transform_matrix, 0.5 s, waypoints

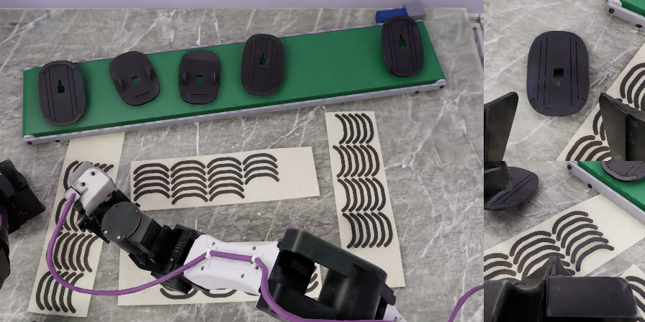R 257 246 69, 56 78 -28, 82 -57 4, 0. L 240 388 87, 67 43 -61, 56 -83 3, 85. Camera 2 -5 863, 39 -1 -92, 3 -100 2
right matrix: 0.130 0.818 0.561 0.257 0.247 -0.574 0.780 0.246 0.960 0.037 -0.277 0.069; gripper: 0.000
left matrix: 0.494 0.556 0.668 0.240 0.358 -0.830 0.427 0.388 0.792 0.028 -0.609 0.087; gripper: 0.085

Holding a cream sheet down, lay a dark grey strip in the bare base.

right matrix: 0.134 0.816 0.563 0.259 0.247 -0.578 0.778 0.245 0.960 0.035 -0.279 0.069
left matrix: 0.644 0.440 0.626 0.266 0.311 -0.898 0.310 0.358 0.699 -0.005 -0.716 0.133; gripper: 0.086
